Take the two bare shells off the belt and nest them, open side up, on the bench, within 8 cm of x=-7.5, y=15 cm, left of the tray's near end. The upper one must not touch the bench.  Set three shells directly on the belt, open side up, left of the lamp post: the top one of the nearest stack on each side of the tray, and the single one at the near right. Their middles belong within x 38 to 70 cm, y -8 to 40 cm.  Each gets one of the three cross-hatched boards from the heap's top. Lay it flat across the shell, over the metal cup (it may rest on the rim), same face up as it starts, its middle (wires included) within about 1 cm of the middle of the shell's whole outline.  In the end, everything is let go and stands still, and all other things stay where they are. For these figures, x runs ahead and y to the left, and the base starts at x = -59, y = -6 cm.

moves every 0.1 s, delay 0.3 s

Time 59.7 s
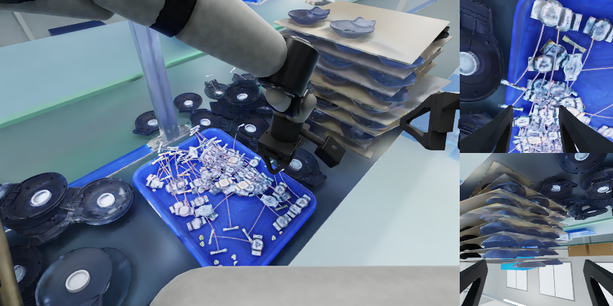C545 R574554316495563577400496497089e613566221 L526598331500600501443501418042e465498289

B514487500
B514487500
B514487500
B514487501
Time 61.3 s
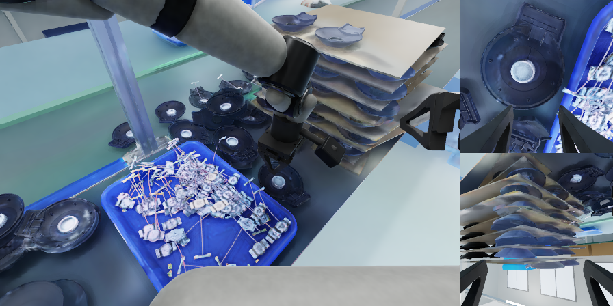C545 R576550318495563577400496497089e615562224 L528594334500600501443501418042e467494291

B504497500
hold
hold
hold
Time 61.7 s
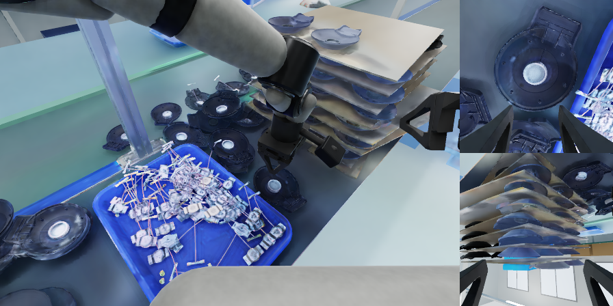C545 R574552317496563577400496498089e612564222 L525596333500600501442501419042e464496291

L500506500500494500500
L501512499500488500500
L503519498500483500500
L504520498500481500500
L503521498500481500500
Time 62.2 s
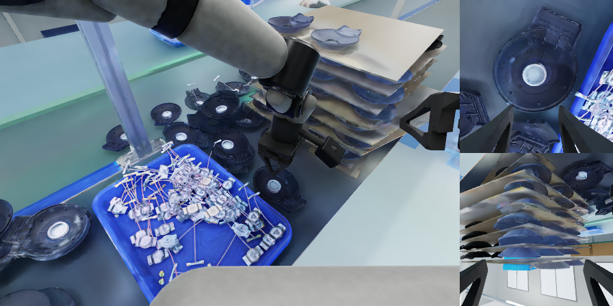C545 R574552317496563577400496498089e611564222 L525597332499600500446500416042e465497292

L503520498500482500500
L502512499500490500500
L501510499500495500500
L500510501501495500500
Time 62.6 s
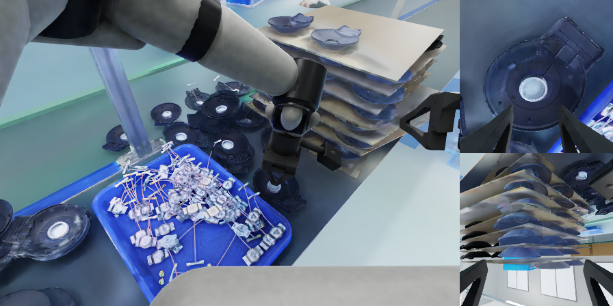C545 R574552317496563577400496498089e611564222 L526605332500600500469499405042e467503297

L499508501501496500500
L500507500
L499507501
L498508501
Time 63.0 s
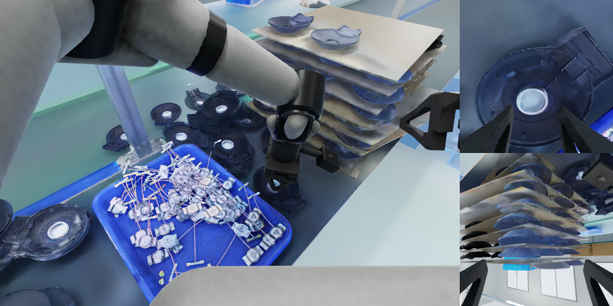C545 R574552317496563577400496498089e611564222 L527609331500600499477499403042e468508300

L498506501
L498506502
L498506501
L497505501
